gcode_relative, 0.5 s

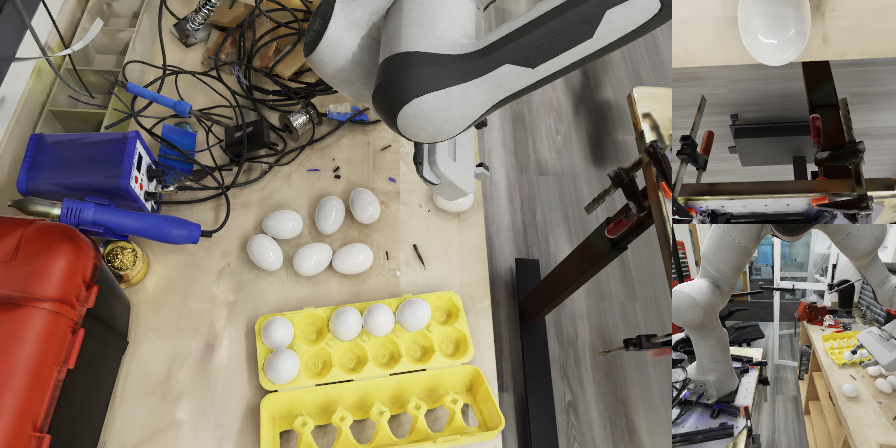R 495 -39 167, -76 1 -65, -4 -100 3, 67. Camera 666 364 711, 2 -45 -89, -100 -6 1

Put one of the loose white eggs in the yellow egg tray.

G91 G1 X-1.2 Y0.3 Z-54.8 A0.3 B-0.2 C-0.2 S66.8
